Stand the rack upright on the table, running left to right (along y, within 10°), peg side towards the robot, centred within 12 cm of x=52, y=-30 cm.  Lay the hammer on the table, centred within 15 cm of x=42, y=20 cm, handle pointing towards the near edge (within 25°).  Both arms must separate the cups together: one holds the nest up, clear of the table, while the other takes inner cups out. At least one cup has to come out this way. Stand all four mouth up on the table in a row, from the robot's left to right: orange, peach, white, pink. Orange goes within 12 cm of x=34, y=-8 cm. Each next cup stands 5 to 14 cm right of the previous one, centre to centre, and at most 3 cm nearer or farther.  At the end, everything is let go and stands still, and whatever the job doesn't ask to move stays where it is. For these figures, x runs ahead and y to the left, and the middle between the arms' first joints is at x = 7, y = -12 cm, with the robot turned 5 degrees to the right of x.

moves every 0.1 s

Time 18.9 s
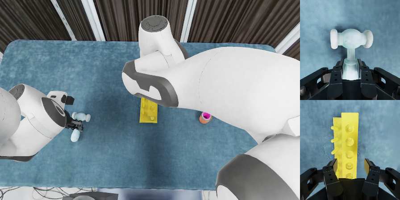C567 R501684343500600500600500497054e544561251 L419710304519598496597481485025e430553249

L498509515
L498509515
L498508515
L498508515
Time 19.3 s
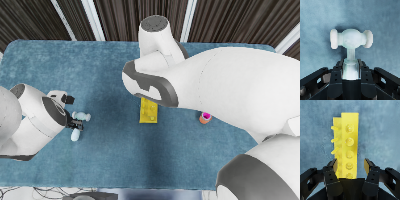C567 R501684343500600500600500497054e544561251 L419710305519598497597481485025e430553251

L498508512
L499508508
L500506503
L501503500
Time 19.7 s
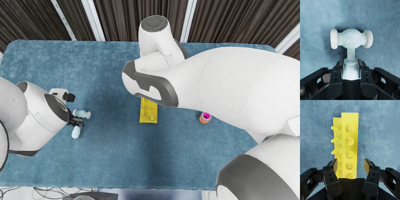C567 R501684343500600500600500497054e544561251 L419713308518598497597481485025e431555255

hold
L500498499
L500498498
L500498498
L500498498
L500498498
R501500498 L500498498
R501500498 L500498498
R501500498 L500498498
R501500498 L500498498
R501500498 L500498498
L500498498
